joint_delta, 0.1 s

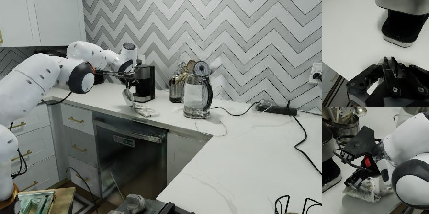R joints 51 53 16 -51 12 137 158, 817 -412 136, 64 2 -76, -23 -95 -23, 9. Camera -572 -381 435, 94 -17 -30, -17 -98 0

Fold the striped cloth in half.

R515484467497511483521491
